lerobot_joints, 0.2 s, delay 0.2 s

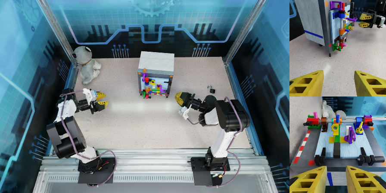R joints 2 108 27 81 -59 -92, 353 -144 137, 48 88 0, -1 1 100, 22. L joints 24 87 53 -46 78 79, 306 259 190, 42 -88 -21, -90 -43 0, 40. Camera -151 34 984, 51 1 -86, 0 -100 -1
{"right_j1.pos": 2.2, "right_j2.pos": 108.4, "right_j3.pos": 26.6, "right_j4.pos": 81.1, "right_j5.pos": -58.6, "right_j6.pos": -91.6, "right_grip.pos": 24, "left_j1.pos": 23.9, "left_j2.pos": 87.0, "left_j3.pos": 53.3, "left_j4.pos": -45.9, "left_j5.pos": 78.4, "left_j6.pos": 79.4, "left_grip.pos": 42}

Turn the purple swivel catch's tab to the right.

{"right_j1.pos": 7.6, "right_j2.pos": 98.2, "right_j3.pos": 18.5, "right_j4.pos": 77.0, "right_j5.pos": -47.5, "right_j6.pos": -78.1, "right_grip.pos": 0, "left_j1.pos": 23.9, "left_j2.pos": 87.0, "left_j3.pos": 53.3, "left_j4.pos": -45.9, "left_j5.pos": 78.4, "left_j6.pos": 79.4, "left_grip.pos": 43}
